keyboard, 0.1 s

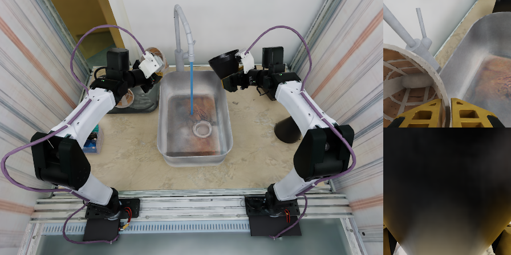R 151 593 567, -63 52 57, 72 12 68, 82. L -129 572 566, 60 45 66, 57 34 -75, 3. Camera 849, -1 87 49, 100 1 0

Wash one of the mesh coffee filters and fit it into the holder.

R> a1 r2 w1 q1 x42 L> d23 f2 s13 k1 e4 j1 x3
